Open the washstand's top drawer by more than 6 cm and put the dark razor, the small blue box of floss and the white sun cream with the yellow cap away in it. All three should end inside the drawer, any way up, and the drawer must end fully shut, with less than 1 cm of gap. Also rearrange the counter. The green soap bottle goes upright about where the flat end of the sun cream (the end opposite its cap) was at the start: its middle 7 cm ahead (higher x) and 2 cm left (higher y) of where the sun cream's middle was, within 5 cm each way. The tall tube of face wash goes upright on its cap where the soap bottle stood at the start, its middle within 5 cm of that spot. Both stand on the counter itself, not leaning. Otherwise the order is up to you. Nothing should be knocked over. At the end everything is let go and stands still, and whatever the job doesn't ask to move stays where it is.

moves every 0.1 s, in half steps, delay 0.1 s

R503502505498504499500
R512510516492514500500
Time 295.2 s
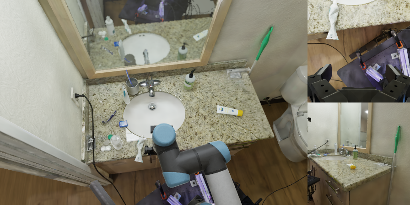C563 R502725302499600500600501500085

R527522535484530497500
R545534553476546497500
R563544569468560495500
R582554576462574495500
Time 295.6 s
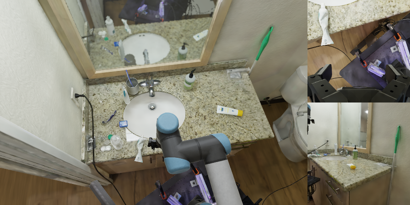C563 R508729309500599489598498480085

R601562582454586493500
R620570581450596494500
R640574579442602491500
R655578569438608492500
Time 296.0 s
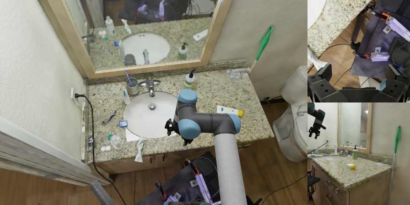C563 R526740324490593463573482435085

R669578556431610494500
R679580538428612496500
R686580521423610498500
R689578503420606502500
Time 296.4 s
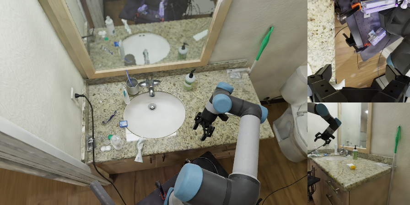C563 R557755333460572443517445418085

R685576488421600506500
R679574471422592510500
R669572458423584515500
R656568446425576520500
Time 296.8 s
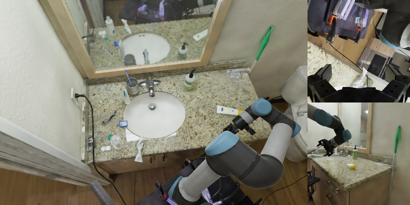C563 R591768331423542452479412457085

R638562441433566524500
R621554437441556524500
R600546442449546525500
R580538448458536521500
